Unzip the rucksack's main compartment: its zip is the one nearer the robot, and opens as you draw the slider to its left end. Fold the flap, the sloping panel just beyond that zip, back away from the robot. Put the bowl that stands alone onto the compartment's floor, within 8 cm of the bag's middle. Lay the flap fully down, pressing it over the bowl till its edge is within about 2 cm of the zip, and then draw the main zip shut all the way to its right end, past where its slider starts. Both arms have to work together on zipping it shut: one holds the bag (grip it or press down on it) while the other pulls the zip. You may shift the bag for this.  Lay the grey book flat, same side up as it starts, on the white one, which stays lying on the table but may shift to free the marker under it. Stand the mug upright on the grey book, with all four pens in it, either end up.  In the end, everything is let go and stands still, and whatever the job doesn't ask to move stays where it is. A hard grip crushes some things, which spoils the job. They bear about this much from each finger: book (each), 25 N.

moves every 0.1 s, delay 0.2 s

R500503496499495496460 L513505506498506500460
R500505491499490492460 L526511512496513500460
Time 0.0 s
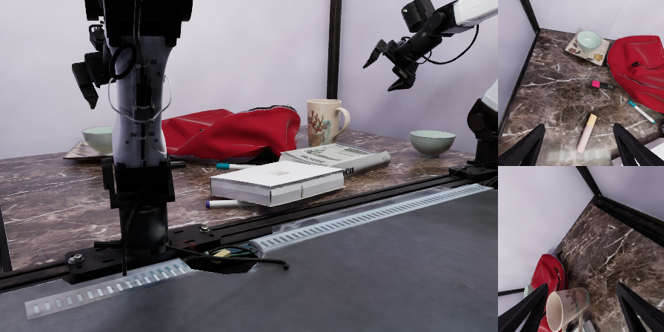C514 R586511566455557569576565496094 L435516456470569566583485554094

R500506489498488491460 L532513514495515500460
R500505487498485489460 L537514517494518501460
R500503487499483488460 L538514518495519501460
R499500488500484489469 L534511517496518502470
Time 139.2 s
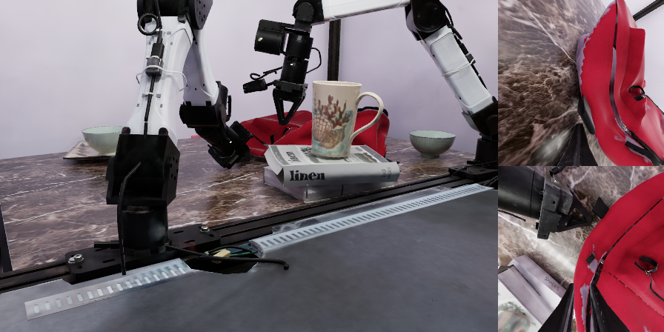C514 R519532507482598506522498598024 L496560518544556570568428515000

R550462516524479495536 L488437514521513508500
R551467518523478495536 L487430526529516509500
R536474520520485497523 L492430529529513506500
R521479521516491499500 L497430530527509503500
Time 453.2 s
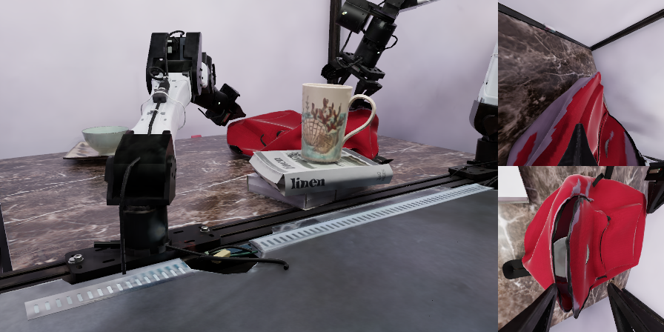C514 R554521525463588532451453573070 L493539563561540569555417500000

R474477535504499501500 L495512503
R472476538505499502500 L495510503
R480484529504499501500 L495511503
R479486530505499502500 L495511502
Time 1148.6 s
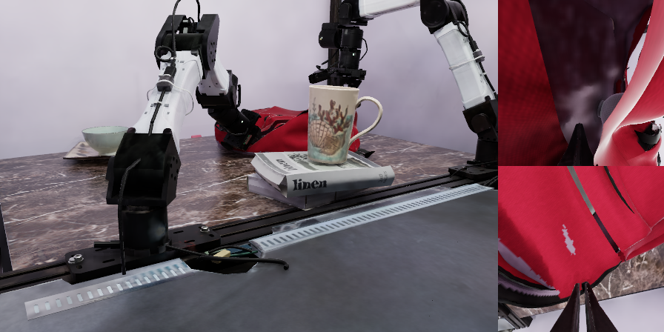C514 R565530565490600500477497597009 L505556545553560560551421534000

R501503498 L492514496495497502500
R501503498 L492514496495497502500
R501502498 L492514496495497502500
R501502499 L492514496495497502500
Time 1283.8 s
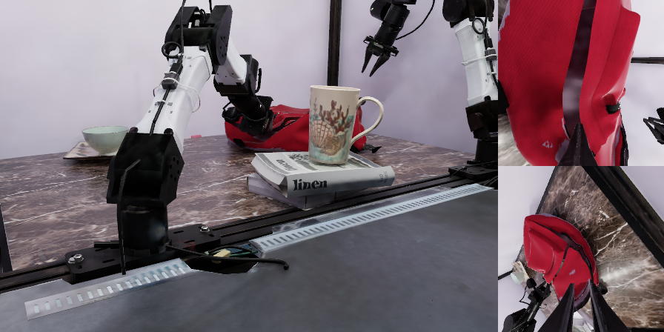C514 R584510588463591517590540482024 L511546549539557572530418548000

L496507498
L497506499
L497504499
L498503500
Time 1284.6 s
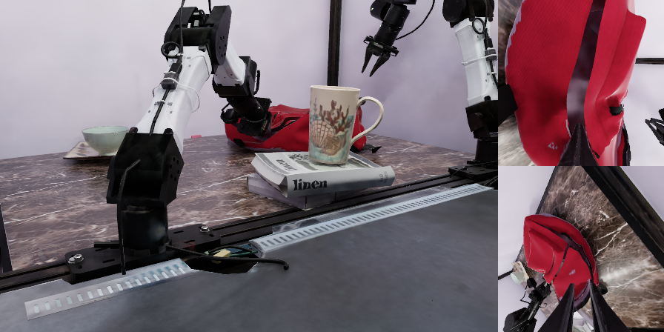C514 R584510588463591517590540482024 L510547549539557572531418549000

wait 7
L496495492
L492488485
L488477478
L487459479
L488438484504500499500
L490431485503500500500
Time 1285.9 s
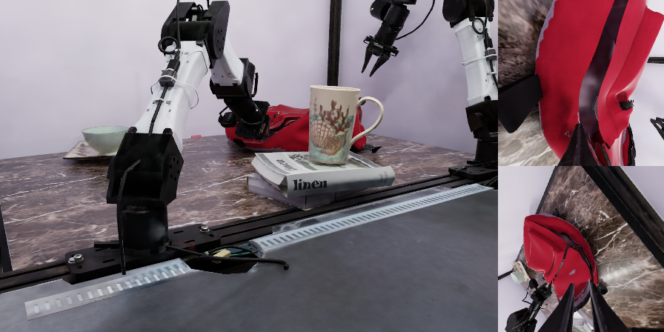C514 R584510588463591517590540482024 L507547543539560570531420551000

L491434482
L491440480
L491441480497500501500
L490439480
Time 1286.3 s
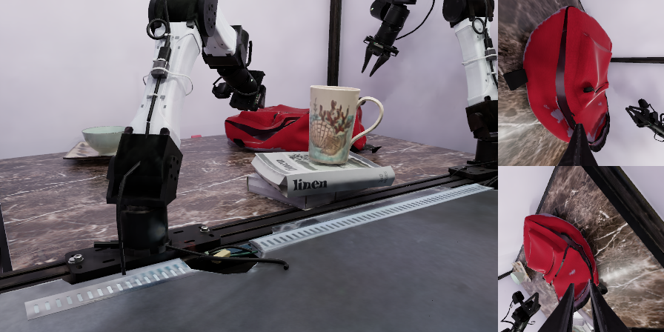C514 R584510588463591517590540482024 L505525540539556573531417547000

L492457484497500500500
L495476488497501500500
L497495491496501501500
L498506493495500501500
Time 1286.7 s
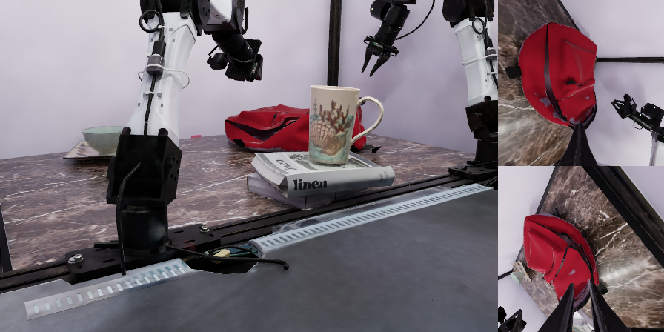C514 R584510588463591517590540482024 L503508537540554574530416545000

L499504495497500501500
L499501497
L499499498
L499499499
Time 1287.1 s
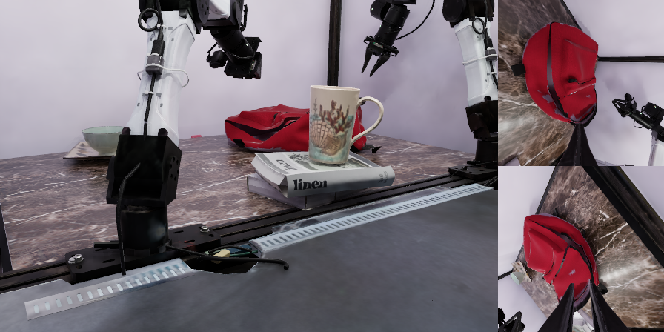C514 R584510588463591517590540482024 L503510536539557572531418548000

L499498499
L499496500
L499496500
L500496500
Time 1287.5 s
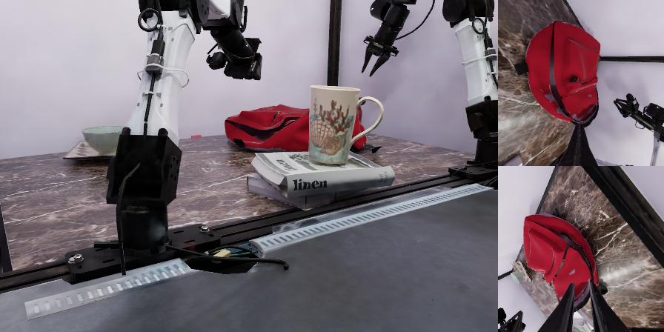C514 R584510588463591517590540482024 L503511535539558571531419549000

L500496501
L499496501
L500496500
R500500500500500500540 L500497500501500500540
R500500500500500500540 L500497500501500500540
R500500500500501500540 L500498501500500500540
R500500500500500500528 L500499501500500500540
R500500500500500500521 L500500501500500500540
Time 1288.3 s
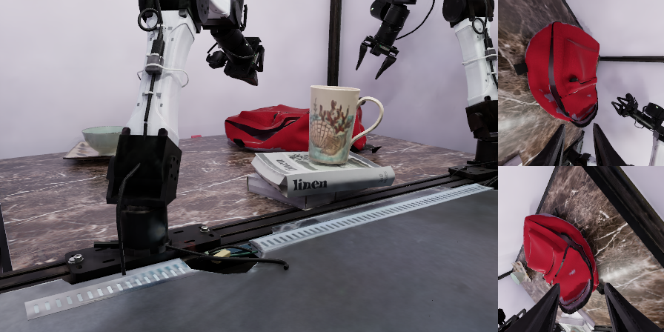C514 R584510588463591517590540482069 L503510535539558572531418549044

R500500500500500500508 L500504500499500500529
L499505500499500500510
L500504500
L500504500
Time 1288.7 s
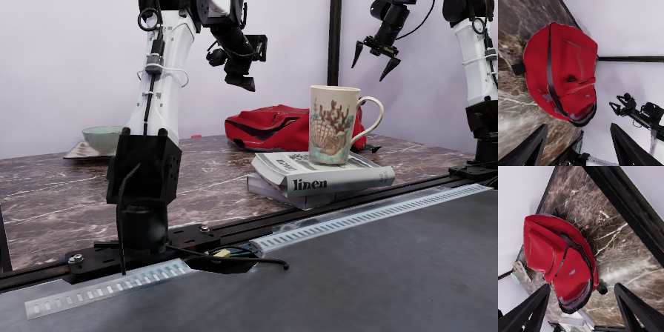C514 R584510588463591517590540482089 L503509536539557572531418548089

L500504500
L500504500
L500504500
L500504499
L500504500
L500504499
L500504499
L500504499
L500504499
L500503500
L501503500
hold
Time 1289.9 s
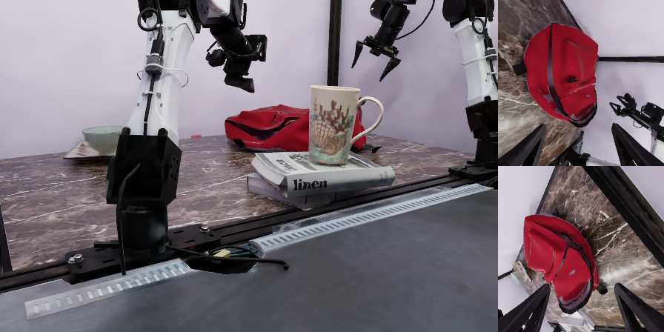C514 R584510588463591517590540482089 L502509535539557572531418548089

hold
hold
hold
hold
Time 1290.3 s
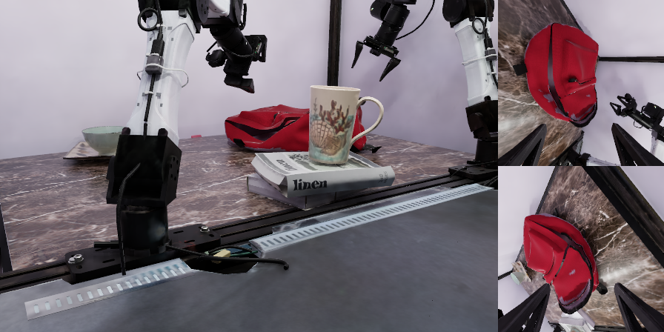C514 R584510588463591517590540482089 L502509535539557572531418548089

hold
hold
hold
hold
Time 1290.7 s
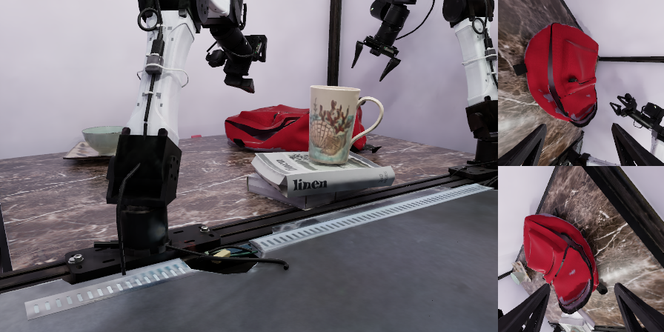C514 R584510588463591517590540482089 L502509535539557572531418548089

hold
hold
hold
hold
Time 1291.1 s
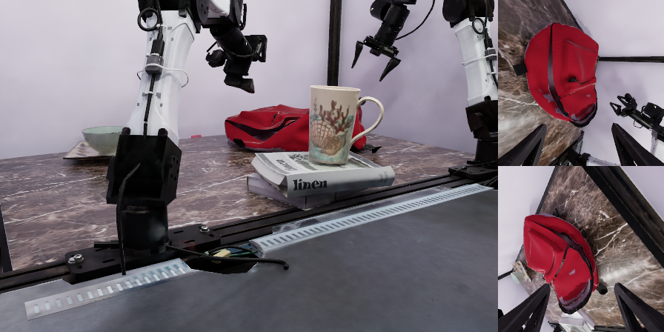C514 R584510588463591517590540482089 L502509535539557572531418548089

done
